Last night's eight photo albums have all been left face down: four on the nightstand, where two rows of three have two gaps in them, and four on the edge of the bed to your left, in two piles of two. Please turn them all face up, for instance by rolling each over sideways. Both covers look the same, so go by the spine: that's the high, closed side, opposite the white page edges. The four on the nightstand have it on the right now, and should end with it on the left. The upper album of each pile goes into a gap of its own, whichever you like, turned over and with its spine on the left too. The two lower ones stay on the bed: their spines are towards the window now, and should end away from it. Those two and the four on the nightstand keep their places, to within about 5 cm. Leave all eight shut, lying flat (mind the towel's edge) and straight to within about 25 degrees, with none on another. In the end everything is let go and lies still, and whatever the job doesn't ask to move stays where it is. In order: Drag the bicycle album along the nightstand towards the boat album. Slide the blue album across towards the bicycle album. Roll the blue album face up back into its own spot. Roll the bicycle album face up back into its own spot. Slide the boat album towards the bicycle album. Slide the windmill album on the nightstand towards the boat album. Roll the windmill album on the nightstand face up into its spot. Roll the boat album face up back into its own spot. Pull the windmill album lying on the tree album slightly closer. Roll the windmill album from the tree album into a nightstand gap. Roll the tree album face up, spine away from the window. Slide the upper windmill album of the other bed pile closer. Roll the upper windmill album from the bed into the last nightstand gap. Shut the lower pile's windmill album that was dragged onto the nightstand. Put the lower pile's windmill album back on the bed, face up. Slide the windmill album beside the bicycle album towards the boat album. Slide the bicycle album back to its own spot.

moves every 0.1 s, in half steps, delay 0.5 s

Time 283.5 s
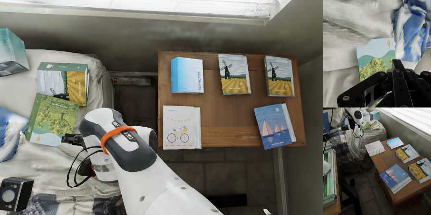C580 R436691248416554502446416510000e539566197

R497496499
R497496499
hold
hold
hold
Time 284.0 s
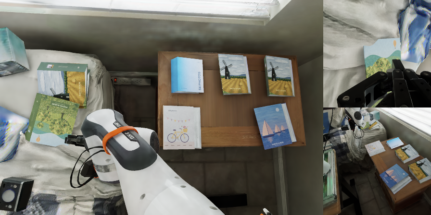C580 R437692248416555502445417509000e539567197

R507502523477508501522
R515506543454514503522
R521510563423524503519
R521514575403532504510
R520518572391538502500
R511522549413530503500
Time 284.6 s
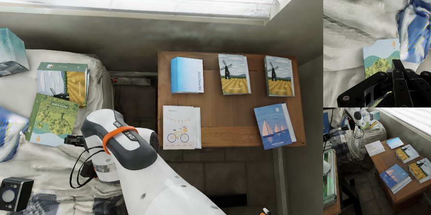C580 R437692248416555502446417511003e540567199

R511524543405532499500
R512524540395538495500
R516520545380544492500
R520518550373546488500
R525518552369548485500
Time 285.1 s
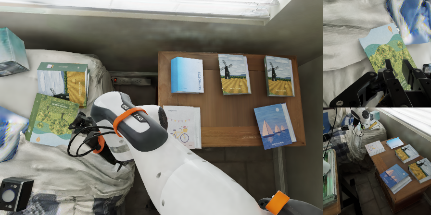C580 R443692260415552493454434559022e545571205

R524522551366548482500
R522524545365548481500
R516528539364548477500
R509534533365550474500
R496540527372548476500
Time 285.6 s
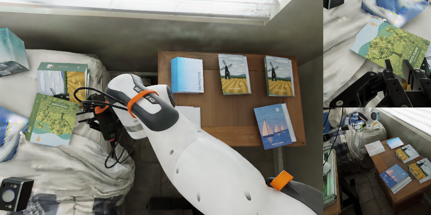C580 R447693269413547485477489597022e548578211

R482544520378546475500e495586515
R472546511398540481500
R466546507414534485500
R472536500442520491500
R480528499465510494500
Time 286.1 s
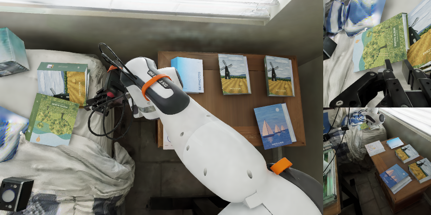C580 R451695280411542481513562577022e550588215

R488518496481502495500
R491512495488498496500
R493510492490498497500
R494510490490496497500
R495512487492496497500
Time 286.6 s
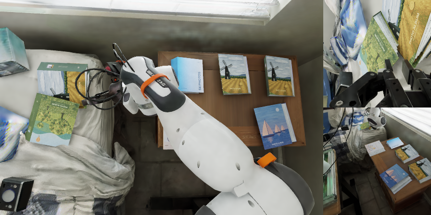C580 R448700282410540482532587537022e550596216

R495510487495496498500
R496506491
R500500494
hold
R504498500
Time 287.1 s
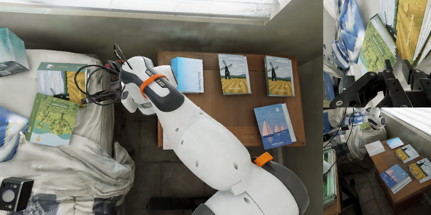C580 R447701283410540481533589533022e549598216

R505498502
R504498500
R504500500
hold
hold
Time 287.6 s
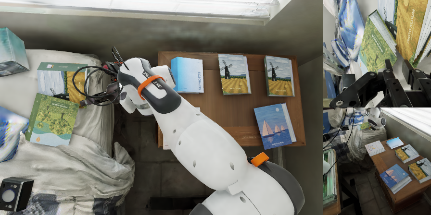C580 R446702282411540480533589532022e549600216

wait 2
R490506496
R477512492
R465520488
R455528490
R455530494
R457528500
R469522508
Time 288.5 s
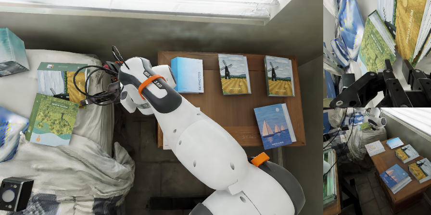C580 R446702282411540479533589532022e548601216

R480516514
R490512519502506499500
R495510519502506499500
R496510517501506497500
R497510514
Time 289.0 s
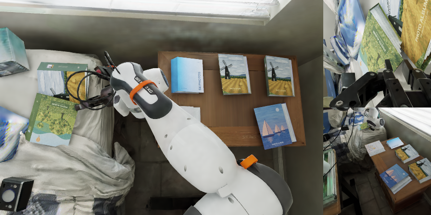C580 R440705277411540476532589532022e546604214

R497508508
R496508506
R500508504
R501508502
R501508502
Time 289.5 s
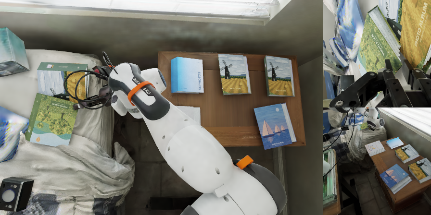C580 R439706279411540478532589531022e545607214

R503506501
R503506501
R503506501502500499478
R503506501502500499478
R503506501502500499480
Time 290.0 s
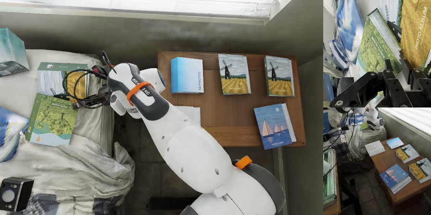C580 R438706280411540479533589531022e545607214

R501502497500498500488
R503504497500498500488
R503504497500498500488
R503504497
R503504497
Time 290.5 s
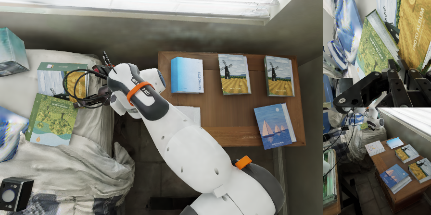C580 R438706280411540479533589532012e545607214

R503504497
R503504497
R503504497
R503504497
R512504497
R522504500
R539504502503500501490
R555504504
R578504501
R597504500506500500490
R612504490506500500490
R618504479508502499490
R614504463508502499490
R608504448507500497490
R594504434507500497490
R582504424507498497490
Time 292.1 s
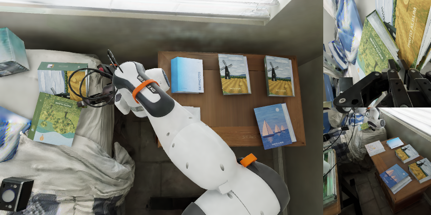C580 R444706282410539480532589532012e548605216

R565504420507498497490
R552502421507498497490
R541498434507498495490
R531494449507498495490
R528490461507498497490
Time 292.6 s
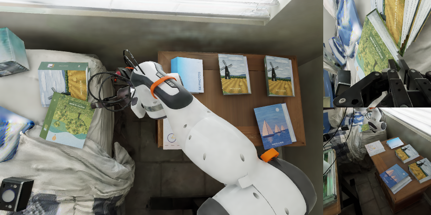C580 R456707279409538483532589533012e553597218

R523490467507498497490
R522490470507498497490
R521492472507498497490
R519492473506498498490
R517496474
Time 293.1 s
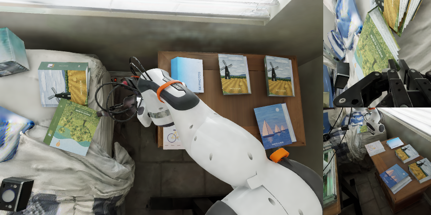C580 R460708272409539483532589533012e555591218

R514502475
R511508478
R507510484
R503510490
R500508496
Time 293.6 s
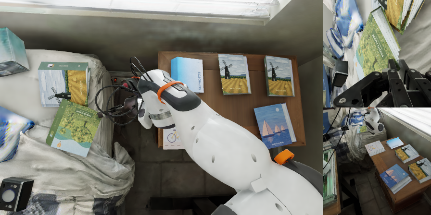C580 R461706271410541485533587537011e555588217

R499508498
R499506498
R499506498
R500506489498504501490
R502506482496508500490
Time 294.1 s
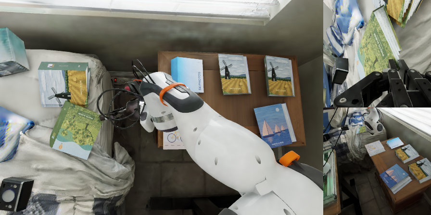C580 R463706269410541484534587536011e555585217

R504506468494514500490
R505506459493520499490
R506504450490526496490
R506502444489532494490
R503498438488536492490
R501498433486538493490
R494492431487538494490
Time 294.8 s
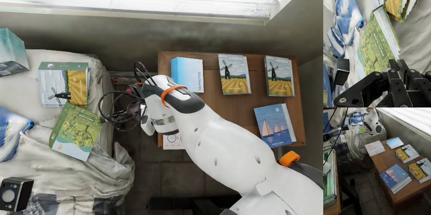C580 R463707265409539488534589532011e556584216

R490490433486538497490
R486488437490536497490
R482488438492536497490
R478488444494534496490
R475488448495532498490
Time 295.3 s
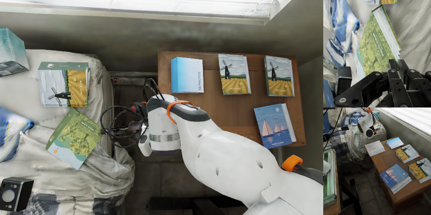C580 R463710253409541505541590515011e556578215

R473488455495528498490
R472490462497524499490
R474488472498520501490e488496492
R474488478499518503490e492500497
R478488494500514504490
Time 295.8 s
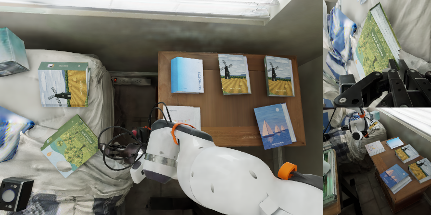C580 R461710240413543523544590501011e555574212

R483488505501510504490
R484488513502506506490
R485488517502506506490
R485488517502504506490
R485488517502504506490
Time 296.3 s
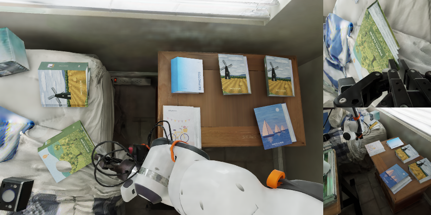C580 R458710232417546532546588494011e552572210

R485488517500504506490
R485488517500504506490
R487490516500504504490
R491494514
R494496511
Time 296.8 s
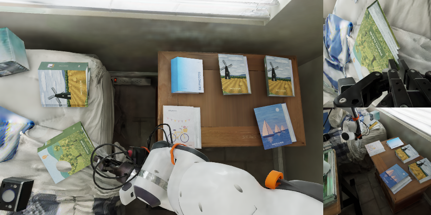C580 R458710231417546533547588494011e552572210

R497500508
R499504503
R500504500
R502506499
R502506499
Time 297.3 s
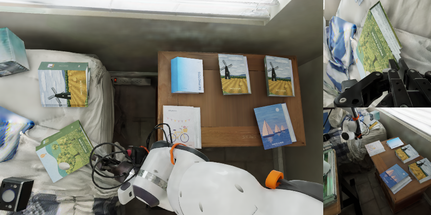C580 R457708233417544535544589494010e552572210

R502506499
R502506499
R502504499
R501504497
R501504497
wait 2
R509500494500500500540
R516498491500500500540
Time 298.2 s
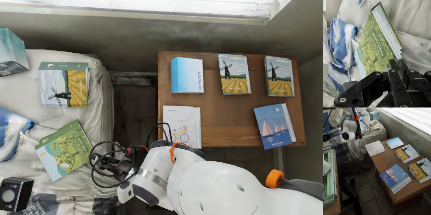C580 R456708233417543535544590493010e552572210

R529488486500500500540
R538474483502500499540
R524474501517470500540
R504472522532442498540e525490507
R486474546540416499537e517506510
R475484566540406497528
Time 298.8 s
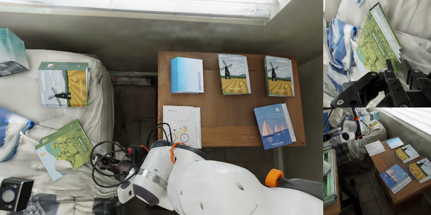C580 R458710233417544535544589492029e553573211

R464494571524412495519
R464504549512434493509
R455512544502436488500
R451518533487440479500
R445516535475440469500
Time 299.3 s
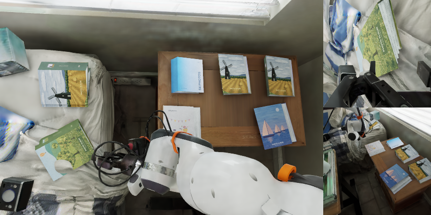C580 R459707237409540512542588520075e556574213

R442512527472454468500
R444512516474464467500
R459514499482476477500
R477512490488484486500
R492508486491488493500
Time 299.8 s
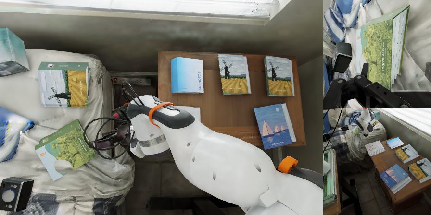C580 R455707249415547476537585537085e553581214

R500502485492490497500
R503496486493490499500
R502492484493492499500
R499490486495492498500
R497494488497494499500
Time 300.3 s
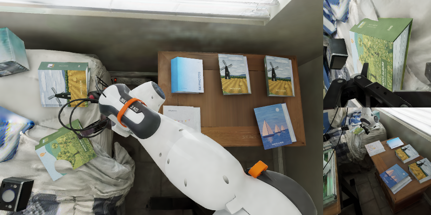C580 R447709253425555462544583534085e545588212

R497496493
R498498494
hold
hold
hold
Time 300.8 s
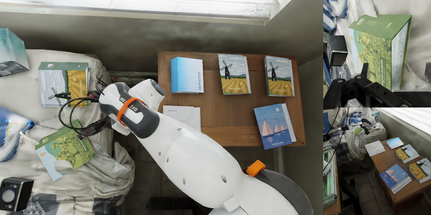C580 R448709252427554458543584533085e545590212

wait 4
R487504494
R474510489
R461518483500498500500
R450524481
R444520479
R444512479
R457508489
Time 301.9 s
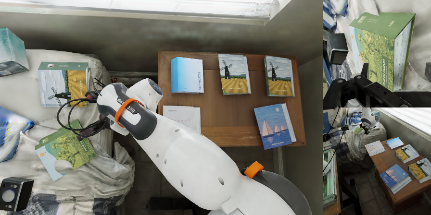C580 R447709251428554457543584534085e543590211

R470504501
R482506509
R488508513503506501500
R490510513503506501500
R490510513503506501500
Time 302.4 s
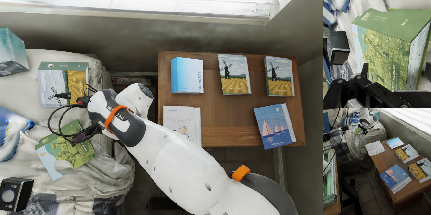C580 R440710245429554454542584534085e540592210

R491508510
R492504507
R493500505
R497498503
hold
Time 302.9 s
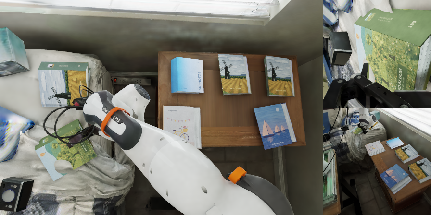C580 R439711245429554455542584535085e540593209

hold
hold
hold
hold
R503498501500500500460
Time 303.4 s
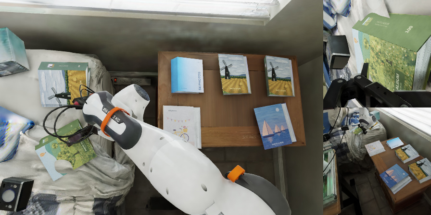C580 R438711246428554456543584534085e540594209

R507496501500500500460
R509482505500500500460
R511468506500500500460
R506442504500498500460
R499414498499498498460
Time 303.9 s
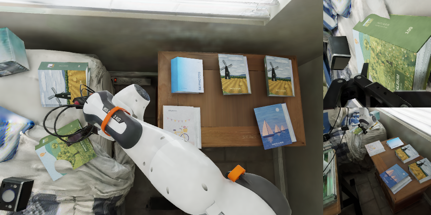C580 R438711247428554457543584534083e540594210

R485386484499498498460
R475368469499498496460
R485386463509492496460
R499412464523486497465
R512420471538480498468
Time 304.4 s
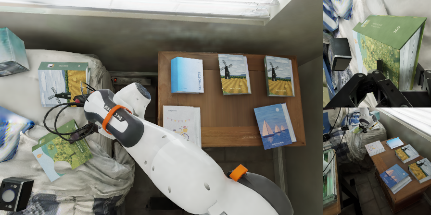C580 R437708249427554458542584534044e540591209

R521418477551474499471
R526406479562466499471
R526396479566462499471
R528406478564460498490
R530424477559462496490
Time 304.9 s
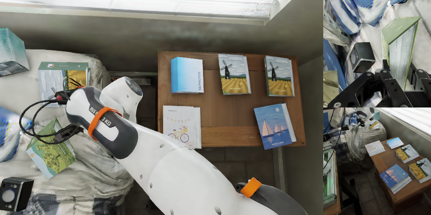C580 R430690248427555460539582541029e540579205

R533452480541472494490
R535474484524482495490e516454476
R534488489513488495490e516468487
R533494491509490496490
R529492491507492497490
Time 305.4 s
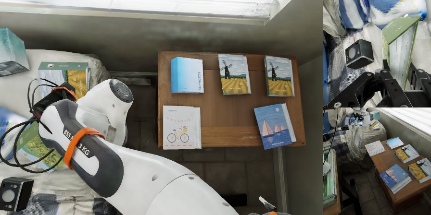C580 R428675247431566469527562574029e540567198

R524488490506492498490
R518484491504494499490
R512484493
R506488493
R503496497
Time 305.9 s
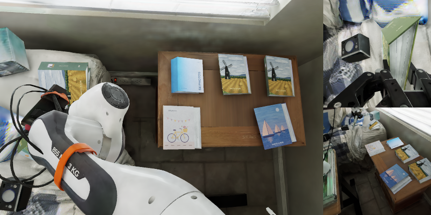C580 R430674246434570472523554581029e541562195

R501502497
R498504501
R498504501
R496502501
R494502502
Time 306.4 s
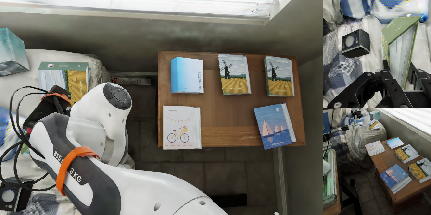C580 R433671245436571471521552582029e542560194

R494502502
R494502502
R494502502
R497502503
R497502503
R497502503
R494502502
R494502502
R494502502
R496502501
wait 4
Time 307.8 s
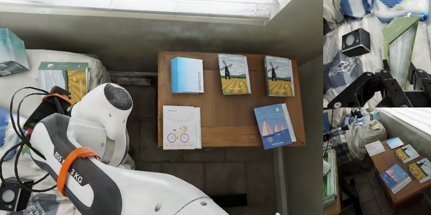C580 R433672245436571471521553582029e542560194

hold
hold
hold
R500494500506496500490
R500488500515490500490
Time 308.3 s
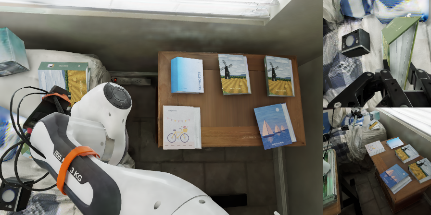C580 R432672245435571471521553582029e542560194

R499482498526482500490
R499476498533478502490
R499470498542472503490
R499466498548468502490
R504468499553464503490
R507472497555462504490
R512478497558458505490
R517482495559454507490
R522488496559452509490
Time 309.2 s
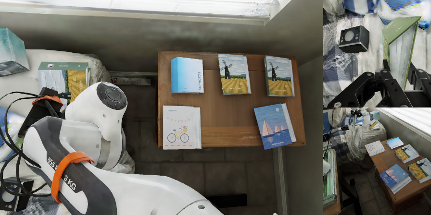C580 R431669245438573473506539592029e542559193

R524492495561450512490
R526496496562450514490
R530500499561450517490
R530506501561452519490
R530512501560454521490
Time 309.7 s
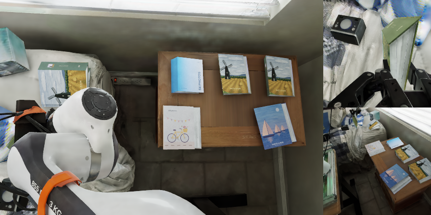C580 R429666246439577480477507597029e542557191

R530520501559458524490
R530528499559460524490
R529540502559464524490
R527550502558466522490
R525566503555470519490
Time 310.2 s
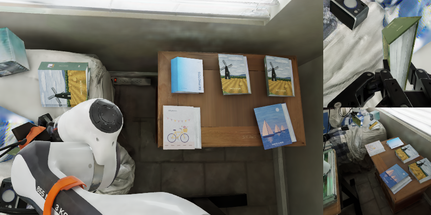C580 R431668246435575487449470580029e545556194

R523578504552474518490
R520586503549478515490e547596587
R514588503546480514490e543608582
R509584505541482512490
R506580504538484509490
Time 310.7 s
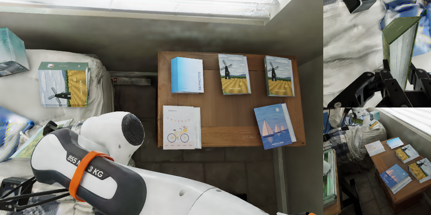C580 R434672247424565494441436550029e552560202

R504570500532488504490
R501556493529490503490
R497536486520492501490
R498520484512494497490
R500514485507496495490
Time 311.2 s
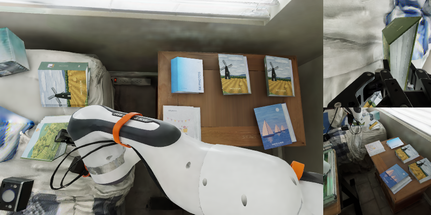C580 R437685249417556499446419523029e560573214

R502510484504498494490
R503510480502498495490
R504512477502498495490
R504512479502498495490
R506512483500498496490
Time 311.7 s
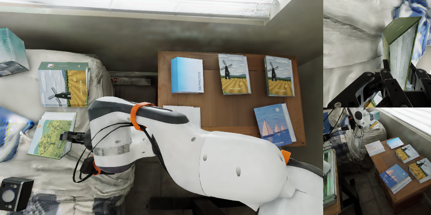C580 R436691250415553503448416512029e561580217

R509512490500498494490
R511508496
R511506500
R507502501
R504498500
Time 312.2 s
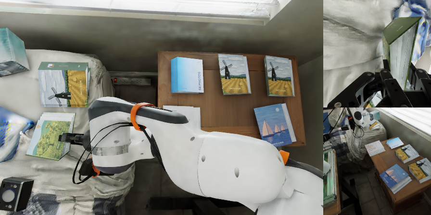C580 R435691248415553503448415511029e560580217

hold
hold
hold
hold
hold
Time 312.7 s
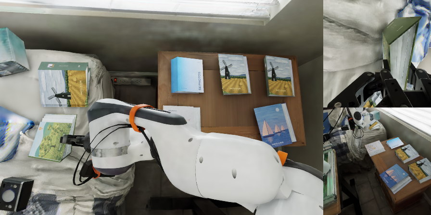C580 R436692248416554503446416510029e560580217

hold
hold
hold
hold
hold
hold
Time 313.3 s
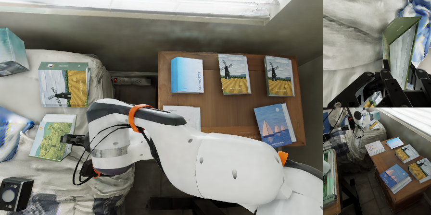C580 R437692248417555503446417511029e560580217

R491492499501500502525
R484484502501500502525
R494498500501500502525
R504512500501500502517
R518536502500500500508
R529556502
